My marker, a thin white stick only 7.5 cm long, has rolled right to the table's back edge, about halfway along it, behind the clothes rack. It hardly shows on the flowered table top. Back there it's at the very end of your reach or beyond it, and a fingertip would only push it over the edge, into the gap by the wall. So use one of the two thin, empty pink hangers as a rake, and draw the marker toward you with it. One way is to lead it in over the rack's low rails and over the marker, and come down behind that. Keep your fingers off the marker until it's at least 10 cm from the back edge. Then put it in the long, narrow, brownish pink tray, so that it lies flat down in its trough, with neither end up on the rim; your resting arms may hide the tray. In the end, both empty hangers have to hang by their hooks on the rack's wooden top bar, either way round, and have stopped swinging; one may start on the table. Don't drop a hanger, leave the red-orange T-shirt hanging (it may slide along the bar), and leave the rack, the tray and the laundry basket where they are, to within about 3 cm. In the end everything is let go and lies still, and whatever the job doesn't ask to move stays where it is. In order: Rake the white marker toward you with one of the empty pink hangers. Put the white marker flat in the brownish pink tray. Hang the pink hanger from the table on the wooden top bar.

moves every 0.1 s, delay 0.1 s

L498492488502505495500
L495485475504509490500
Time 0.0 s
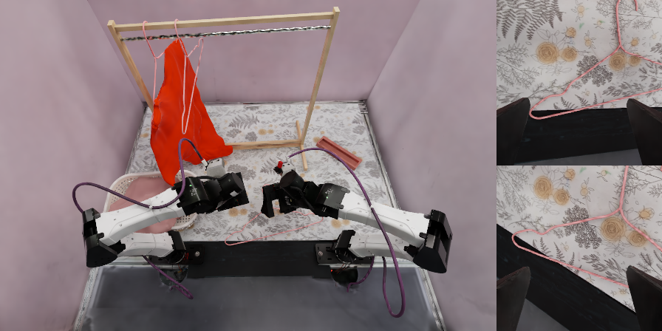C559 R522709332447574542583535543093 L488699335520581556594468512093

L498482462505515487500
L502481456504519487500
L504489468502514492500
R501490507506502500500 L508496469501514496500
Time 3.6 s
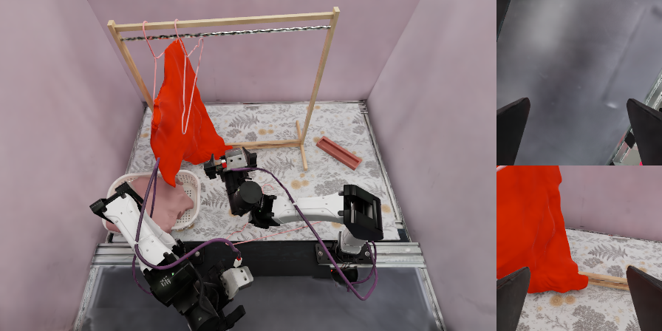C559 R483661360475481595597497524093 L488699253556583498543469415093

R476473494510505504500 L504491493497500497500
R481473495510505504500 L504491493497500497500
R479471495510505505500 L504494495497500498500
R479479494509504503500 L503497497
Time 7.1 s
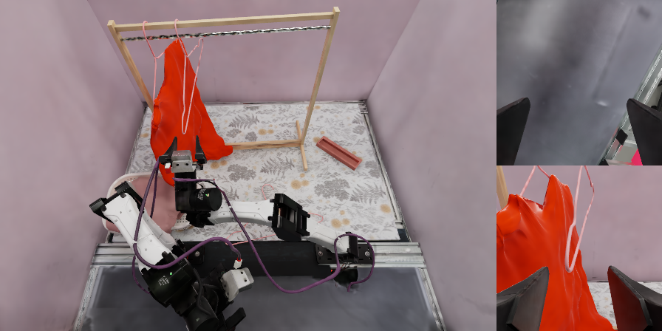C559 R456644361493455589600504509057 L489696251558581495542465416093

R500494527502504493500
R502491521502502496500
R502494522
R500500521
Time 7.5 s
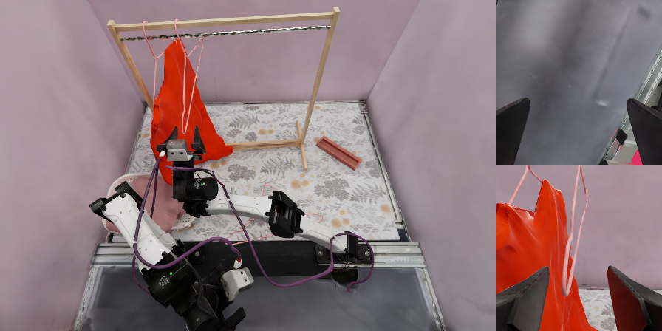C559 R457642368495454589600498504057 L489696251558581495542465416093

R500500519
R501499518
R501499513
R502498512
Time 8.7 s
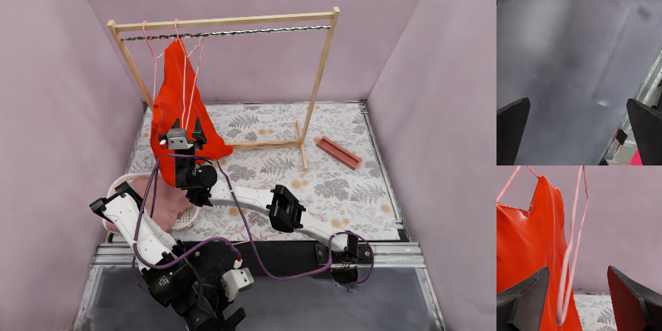C559 R456643376494454589600494504057 L489696251558581495542465416093

R504495504
R504496504
R504496504
R504495502
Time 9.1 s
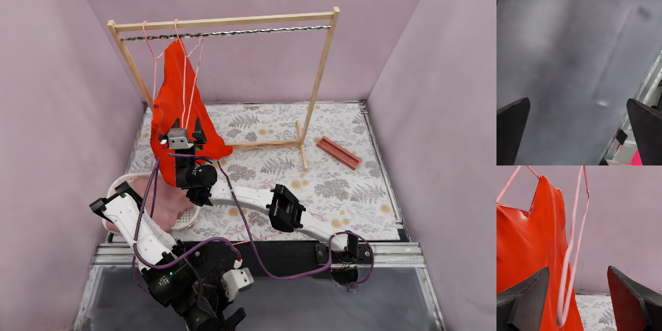C559 R456644377493454589600495505057 L489696251558581495542465416093

R504493500
R504492498
R504492498
R504492498
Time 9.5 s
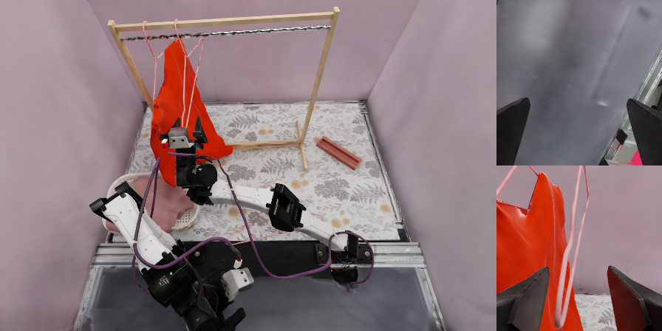C559 R456644378493454589600495505057 L489696251558581495542465416093

R503493498
R502496498
hold
hold
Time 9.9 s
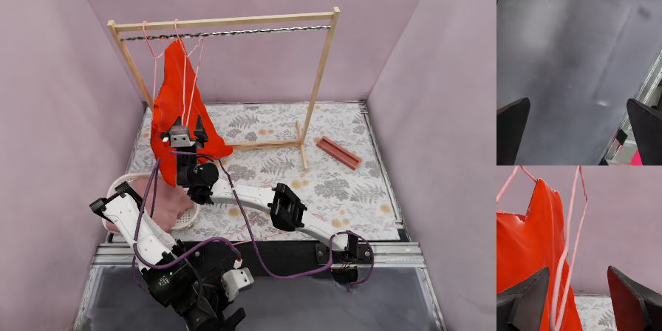C559 R457642378494454588600496505057 L489696251558581495542465416093

hold
R499501499500500500460
R500501499500500500460
R500501500500501500460
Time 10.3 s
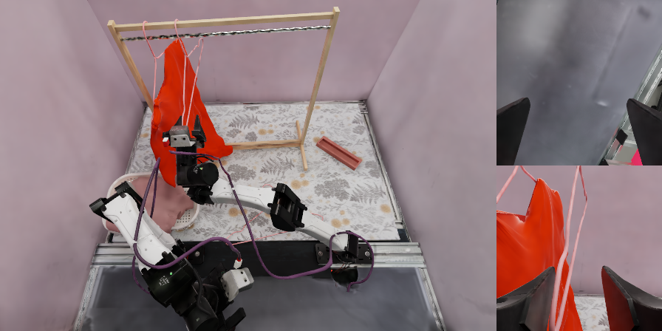C559 R457642378494454588600496505032 L489696251558581495542465416093

R500501500500501500481
R500500500500501501488
hold
hold
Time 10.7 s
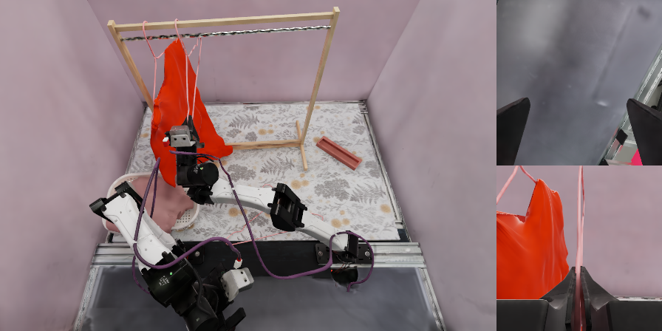C559 R457641378495454588600497505003 L489696251558581495542465416093

R498505501
R496499503
R495491504
R495485497498500497498
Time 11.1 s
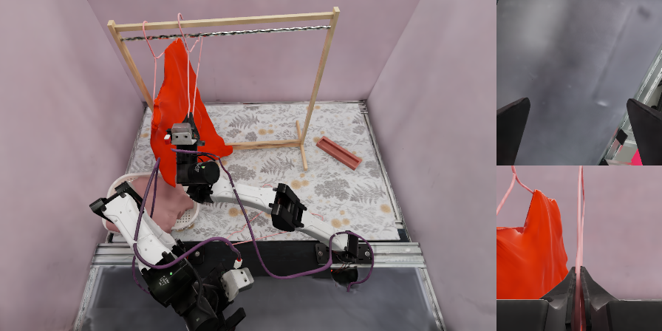C559 R458638377497452588600500504003 L489696251558581495542465416093

R495484489497499495498
R494495475497498493498
R495503463496498493498
R497503465497498495498
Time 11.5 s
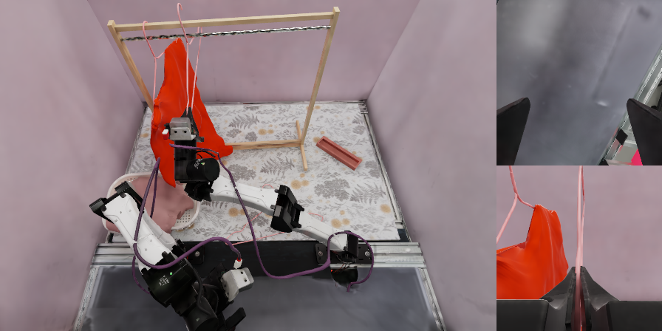C559 R458634375495452588600499505003 L489696251558581495542465416093

R513501465497497500498
R529502471496496504498
R532501480496498505498
R538501486496497509498
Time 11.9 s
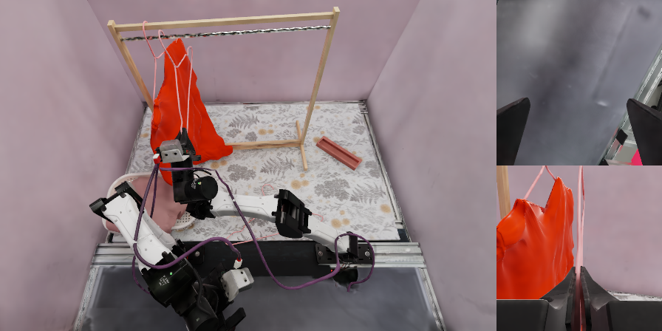C559 R456641365486457589599487509003 L489696251558581495542465416093

R537509489496495511498
R530522490495493506498
R529525489495492507498
R530523489495491509498
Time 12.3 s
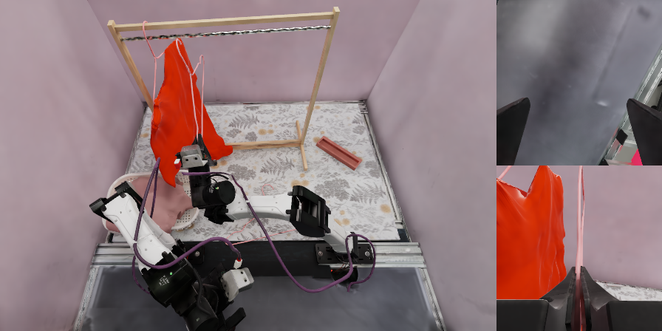C559 R466646363484459590599488512003 L489696251558581495542465416093

R528521489495492509498
R529521490495491509498
R529521491495491508498
R527522492496491506498
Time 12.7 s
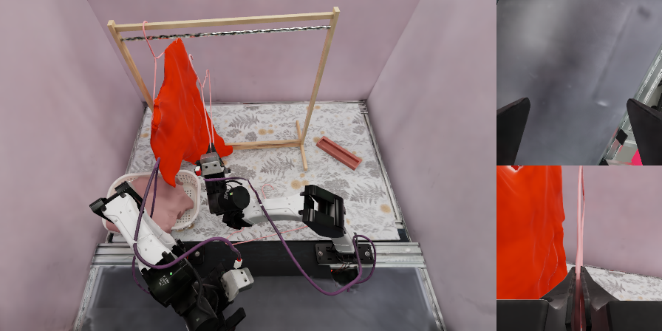C559 R474655361479464591598489518003 L489696251558581495542465416093

R529520497496491503498
R531519502497490499498
R532521506497490495498
R535518513498490491498
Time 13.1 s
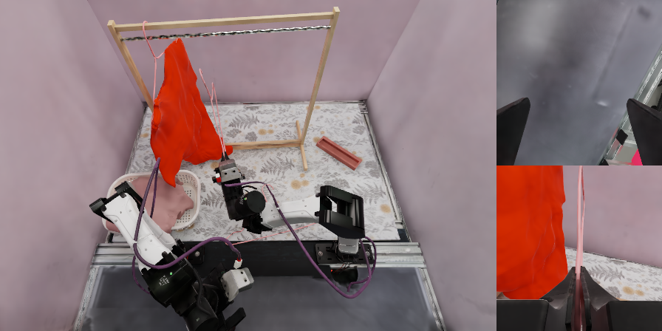C559 R484664359472469591596487526003 L489696251558581495542465416093

R534517517498490487498
R526517514498491486498
R525517516498491483498
R524519517498490480498
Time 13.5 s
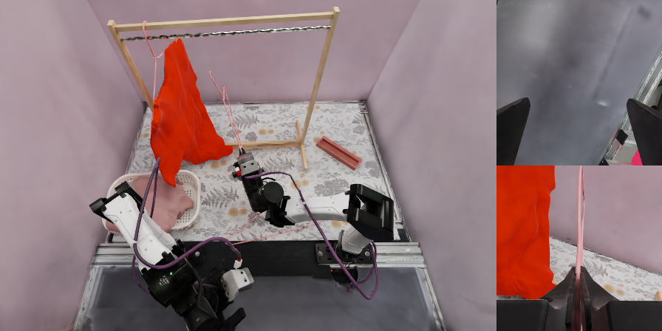C559 R496666365463473589592476531003 L489696251558581495542465416093

R519520514497491483498
R523518517497491481498
R523517518497490479498
R527519522497489475498
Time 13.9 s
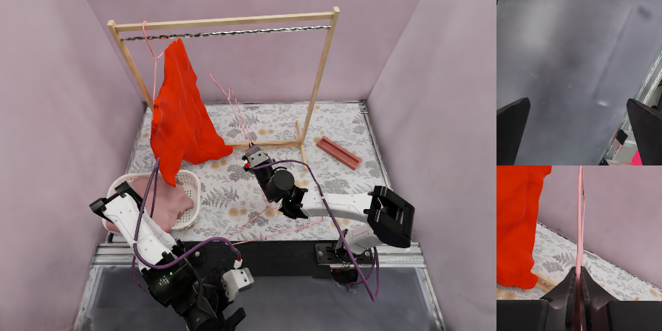C559 R503668372454481587584461537003 L489696251558581495542465416093

R531517526497490473498
R527516526497490471498
R522515525497488470498
R517507526498488471498
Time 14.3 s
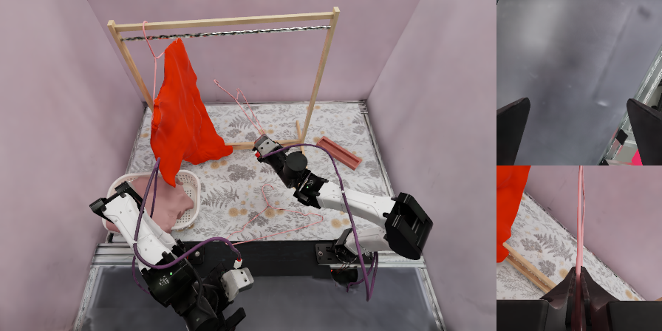C559 R514671382445497584570443543003 L489696251558581495542465416093

R515497526499488473498
R512492526500488473498
R509493527500488473498
R506500530499489471498
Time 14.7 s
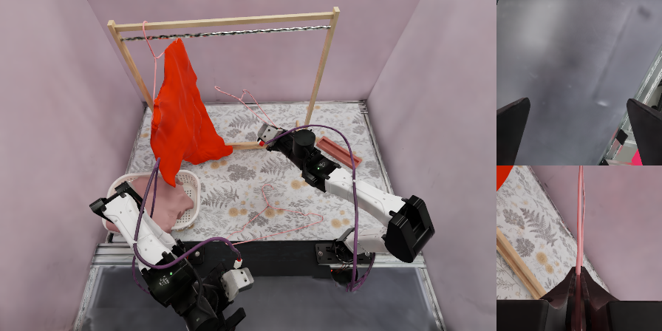C559 R520668391439512578549428549003 L489696251558581495542465416093

R504506531498489470498
R502506532497490470498
R501503532498490470498
R498503534498491470498
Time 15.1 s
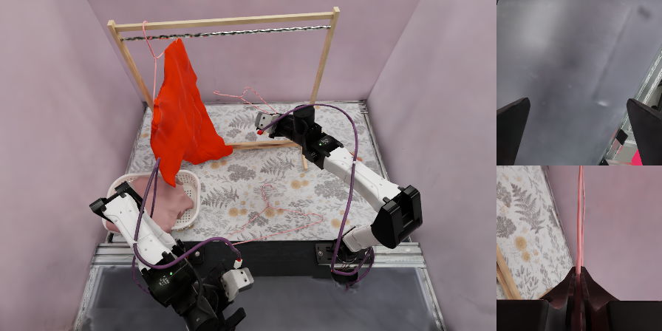C559 R521665402437530572523419554003 L489696251558581495542465416093

R497506536497491470498
R497516535494493476498
R499524531492495481498
R502528525491498487498
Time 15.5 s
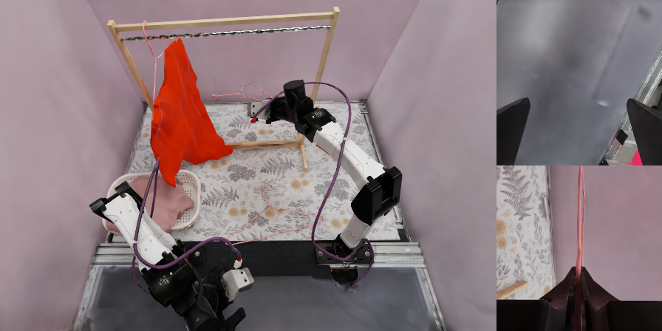C559 R518663414440545566498417556003 L489696251558581495542465416093

R502524520492499490498
R502517517493500494498
R502512515495500497498
R503510513496501499498
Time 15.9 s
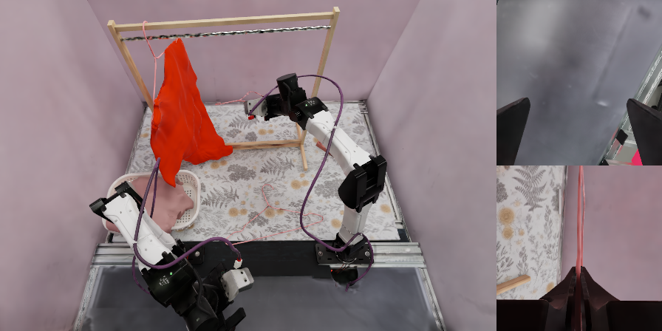C559 R517670420443556560488422562003 L489696251558581495542465416093

R503510512497501499498
R501509512497501499498
R500507512
R501507512498501500498
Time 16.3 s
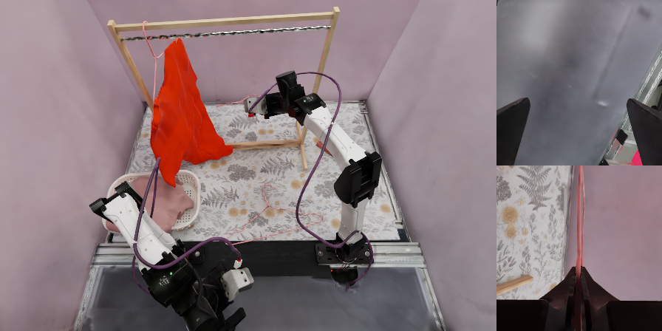C559 R517672422443559557487425565003 L489696251558581495542465416093

R502507510
R503505509
R503503507
R502501506
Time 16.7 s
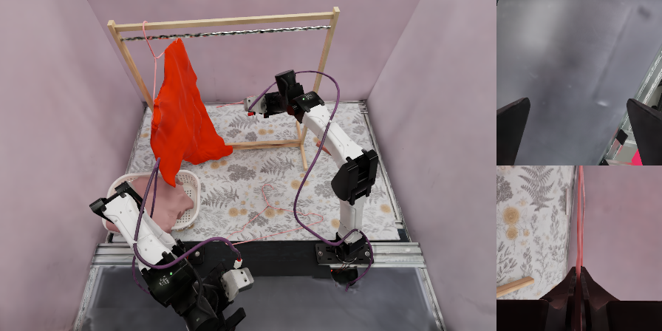C559 R517674424444561556487426566003 L489696251558581495542465416093

R502500506
R502500506
R502501506
R501501505
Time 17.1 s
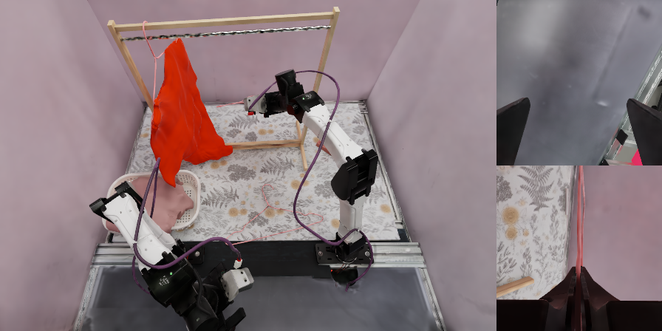C559 R518674424444561556487426566003 L489696251558581495542465416093

R500500503
R500498502
R500497501
R500497501
